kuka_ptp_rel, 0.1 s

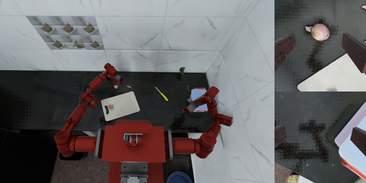R joints 157 -49 -106 -113 78 142 12, 322 -413 128, 23 3 -97, 58 -80 11, 94. L joints -152 -98 139 -58 -38 102 -27, 552 200 76, 10 -2 -100, -33 -94 -1, 68. Camera -106 -22 1208, 46 1 -89, 2 -100 -1

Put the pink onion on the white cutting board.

L: PTP_REL {A1 0.82, A2 -0.19, A3 0.29, A4 0.67, A5 0.53, A6 -1.20, A7 0.17}
L: GRIP(67.9)
